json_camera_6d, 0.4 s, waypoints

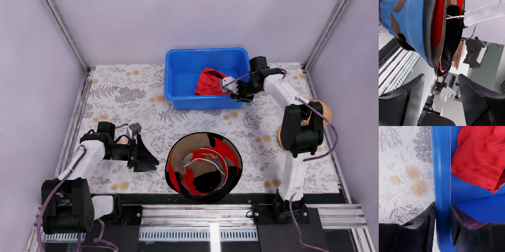R 206 -123 1073, -52 17 84, -1 -98 20, 20. L -122 131 855, 96 10 26, 27 -52 -81, 50. Camera 976, -2 -51 -86
{"right": {"position": [0.206, -0.123, 1.073], "rotation": [-0.854, -0.095, -0.512, -0.008, -0.981, 0.196], "gripper": 0.020}, "left": {"position": [-0.122, 0.131, 0.855], "rotation": [-0.053, -0.850, 0.524, 0.272, -0.517, -0.811], "gripper": 0.050}}

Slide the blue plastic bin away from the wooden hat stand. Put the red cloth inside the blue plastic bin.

{"right": {"position": [0.208, -0.121, 1.073], "rotation": [-0.860, -0.103, -0.500, -0.003, -0.978, 0.208], "gripper": 0.000}, "left": {"position": [-0.121, 0.130, 0.852], "rotation": [-0.052, -0.845, 0.533, 0.246, -0.528, -0.813], "gripper": 0.050}}
